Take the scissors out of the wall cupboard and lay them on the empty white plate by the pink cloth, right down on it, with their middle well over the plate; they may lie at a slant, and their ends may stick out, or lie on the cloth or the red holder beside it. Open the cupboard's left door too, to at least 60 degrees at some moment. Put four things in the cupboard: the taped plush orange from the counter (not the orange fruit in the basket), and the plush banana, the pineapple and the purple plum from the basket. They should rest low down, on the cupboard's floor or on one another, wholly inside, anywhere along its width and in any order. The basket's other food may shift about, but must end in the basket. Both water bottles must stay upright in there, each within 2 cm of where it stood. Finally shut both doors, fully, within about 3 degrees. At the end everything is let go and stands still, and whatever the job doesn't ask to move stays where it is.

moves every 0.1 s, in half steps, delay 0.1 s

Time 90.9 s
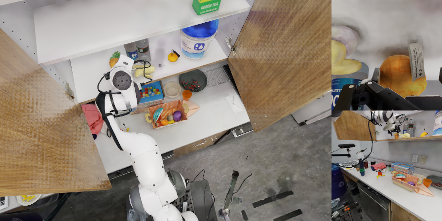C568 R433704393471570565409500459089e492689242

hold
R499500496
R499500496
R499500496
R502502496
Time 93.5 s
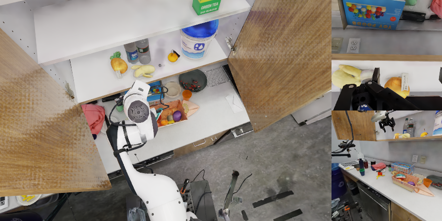C568 R455701352475576559408500461089e509673202

R544566488499518496500
R543564493499518496500
R544566495499518496500
R548576497498520494500
R539558498501516494500
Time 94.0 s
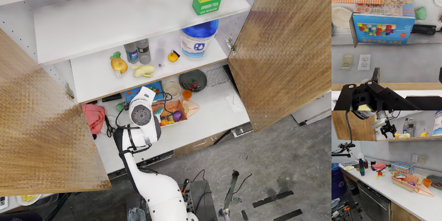C568 R464717351484581556405501470089e510673201

R539562501501516494500
R540566503499518496500
R545580506498520494500
R536562507499516496500
R535564510499516496500
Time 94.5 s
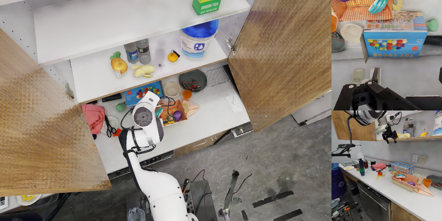C568 R470728350490585552403503477089e510673202

R538568511498518494500
R543578510498520494500
R533560510501516494500
R533564510501516494500
R535568510500516493500
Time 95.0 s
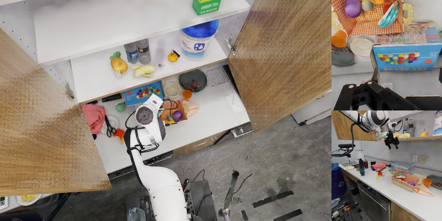C568 R477742351498588547401506486089e509674206

R542578509498518494500
R533560510501514494500
R534564511501514494500
R535568510499516496500
R540578510498518494500
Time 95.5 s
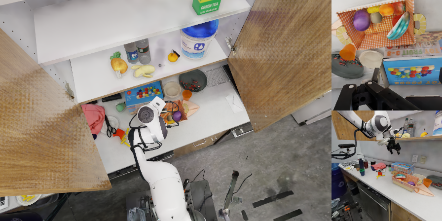C568 R483754352505590542401509493089e508674210

R530560509501514494500
R531564511501514494500
R534568511499514496500
R538578511498516494500
R531560511501512494500
